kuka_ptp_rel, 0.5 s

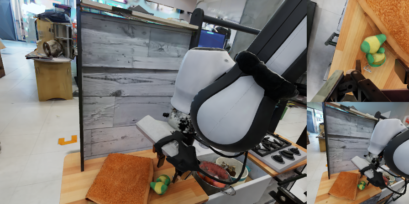R joints 27 54 0 -109 -5 166 100, 542 275 179, 7 2 -100, 93 37 8, 58. Camera 256 483 525, 84 -38 -37, -36 -92 14

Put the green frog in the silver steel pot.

PTP_REL {A1 0.21, A2 4.88, A3 -0.19, A4 3.75, A5 0.37, A6 1.51, A7 -0.29}
GRIP(57.8)
